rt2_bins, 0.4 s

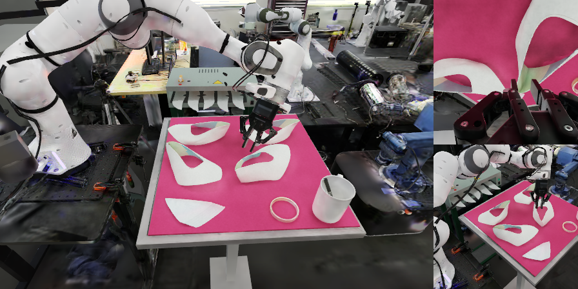R 660 -58 117, -38 -31 -87, 81 -57 -15, 27. Camera 531 -680 632, 2 78 -63, 100 -4 0

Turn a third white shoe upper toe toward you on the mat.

0 115 119 95 127 129 127 176
